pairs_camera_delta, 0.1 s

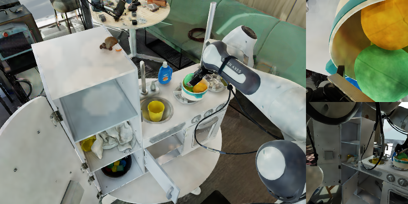R 182 -104 1003, -43 39 82, -51 64 -57, 86. Camera 780, 0 -66 -75

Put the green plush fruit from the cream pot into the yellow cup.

rotation rx=+0.0 ry=+0.0 rz=-0.1 grip=-41
